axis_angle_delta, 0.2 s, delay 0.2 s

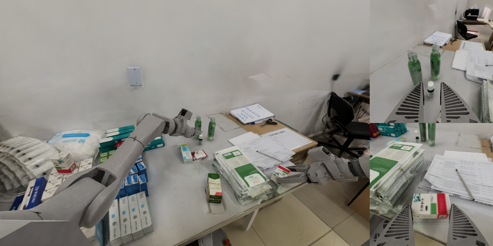R 249 -465 49, 50 46 -73, 67 -74 0, 94. L 488 -62 132, 65 -55 -53, -65 -76 -1, 41. Base. Camera -237 25 613, 86 -2 -51, -1 -100 2

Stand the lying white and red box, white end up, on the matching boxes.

right position: 1.1 1.9 6.9; rotation: 0.93 -0.20 -0.30 4.4; gripper: 9.0
left position: -4.4 2.3 5.8; rotation: 0.15 0.25 -0.96 9.2; gripper: 4.2
base: 0.0 0.0 0.0
